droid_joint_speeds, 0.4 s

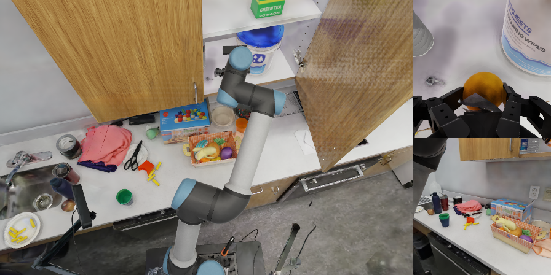R joints -214 -61 32 -90 -79 -19, 723 -276 573, 51 -11 -86, -21 -98 0, 51. Camera 6 17 1431, 46 -12 -88, -25 -97 0

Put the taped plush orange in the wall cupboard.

[0.00, -0.05, 0.15, -0.11, 0.00, 0.01, 0.22]
